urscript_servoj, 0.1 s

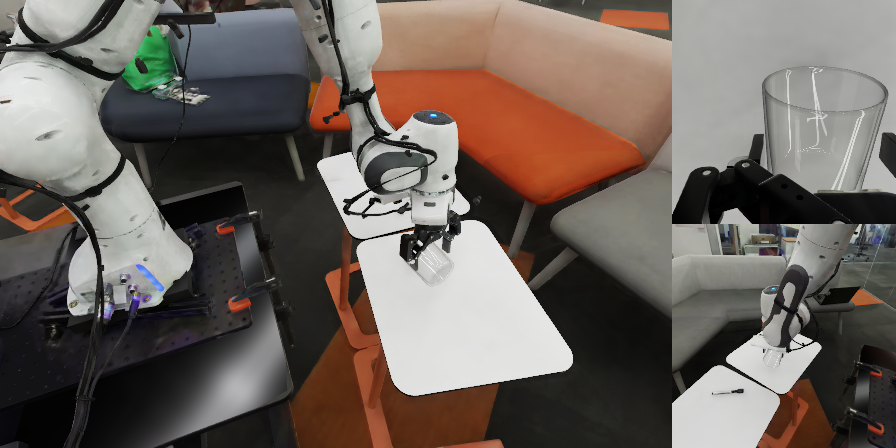R joints 5 48 -12 -118 8 168 68, 559 -108 46, 4 -13 -99, 99 17 1, 88. Camera 218 -540 695, 20 68 -70, 94 -34 -7
servoj([0.0928, 0.8427, -0.2167, -2.0586, 0.1482, 2.9353, 1.1890])
rq_move(0)

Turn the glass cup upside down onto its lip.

servoj([-0.2664, 0.8120, 0.0544, -1.9887, 0.2232, 2.7413, 0.9316])
